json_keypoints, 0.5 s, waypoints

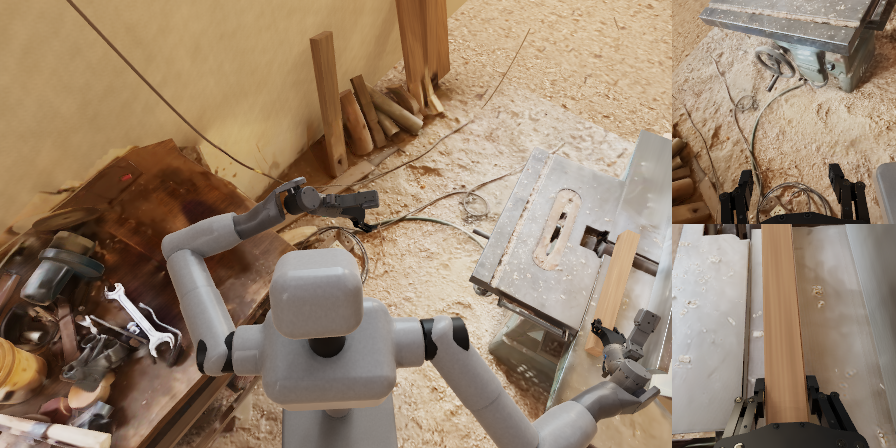R 80 -798 42, 64 -44 -64, -58 -82 -2, 38. L 394 -135 228, 19 -75 -63, -95 1 -30, 72. Camera -184 -20 1183, 50 -1 -87, -5 -100 -2
{"right": {"points": [3.2, -746.0, 118.0, 96.3, -774.7, 42.3, 63.1, -821.8, 41.1]}, "left": {"points": [371.2, -45.2, 303.6, 350.3, -134.9, 213.9, 438.1, -135.7, 241.4]}}

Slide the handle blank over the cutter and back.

{"right": {"points": [-4.9, -740.6, 118.9, 77.3, -785.0, 42.9, 65.7, -801.3, 42.5]}, "left": {"points": [371.3, -45.3, 303.6, 350.2, -135.0, 213.9, 438.4, -135.8, 241.5]}}
